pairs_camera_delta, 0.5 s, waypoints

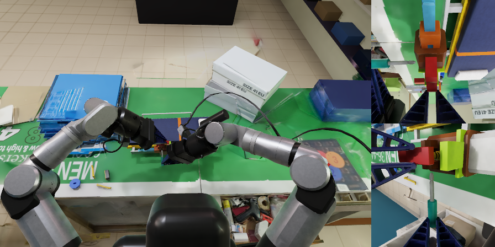R -82 152 831, -73 37 58, 68 37 63, 10. L -84 69 848, 59 40 70, -10 -82 56, 11. Camera 922, 4 -59 -81

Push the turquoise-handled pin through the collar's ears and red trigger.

R: position x=-2 y=-1 z=-1 rotation rx=+0.1 ry=-0.4 rz=-0.1 grip=-10 | L: position x=-4 y=+2 z=+1 rotation rx=-0.6 ry=-1.7 rz=+1.8 grip=-11
